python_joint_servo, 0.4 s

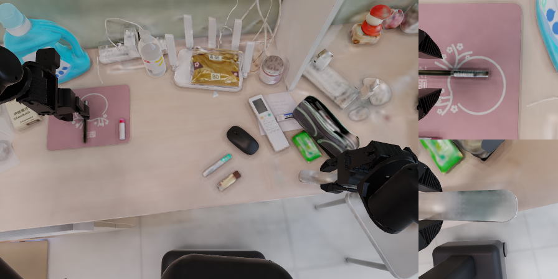R joints 124 -94 -118 -141 160 -58 -61, 313 -306 73, 2 18 -98, -99 12 0, 36. L joints 63 134 40 -62 143 63 22, 504 424 58, 8 1 -100, 12 -99 0, 40. Camera 167 11 849, 32 1 -95, 1 -100 -1
right.servo_j([2.165, -1.647, -2.059, -2.469, 2.794, -1.011, -1.059])
right.gripper.move(0.036)
left.servo_j([1.102, 2.342, 0.690, -1.076, 2.502, 1.097, 0.378])
left.gripper.move(0.040)

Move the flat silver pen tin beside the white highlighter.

right.servo_j([2.161, -1.643, -2.064, -2.470, 2.793, -1.009, -1.062])
right.gripper.move(0.027)
